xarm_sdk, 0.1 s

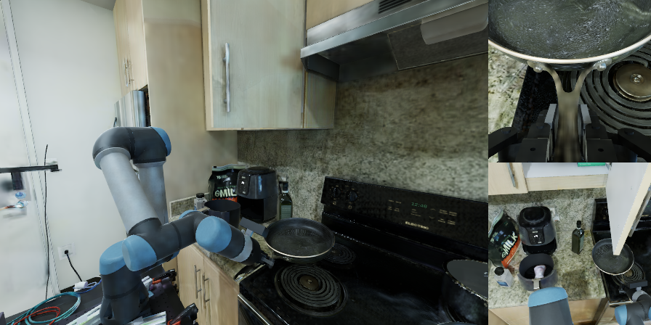R 385 -334 150, 76 11 -64, 13 -99 -1, 15. Camera -30 -754 568, 60 78 -15, 79 -61 -1
arm.set_servo_cartesian([384.7, -333.7, 149.8, -179.4, -49.8, 7.3])
arm.set_gripper_position(153)

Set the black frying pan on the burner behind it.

arm.set_servo_cartesian([466.6, -373.7, 152.6, -179.8, -50.2, 7.6])
arm.set_gripper_position(0)
